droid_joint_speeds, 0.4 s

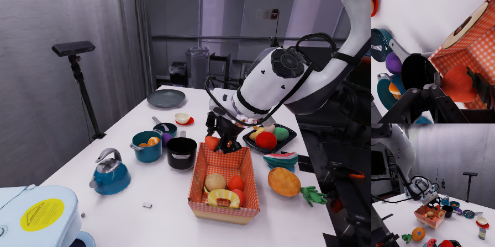R joints 2 23 -2 -127 -80 163 23, 598 -7 144, 42 -31 -85, -67 52 -52, 48. Camera 518 512 525, 27 -81 -51, -95 -32 0

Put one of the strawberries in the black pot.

[-0.24, 0.30, 0.33, 0.57, 1.32, -0.60, -0.79, 0.90]
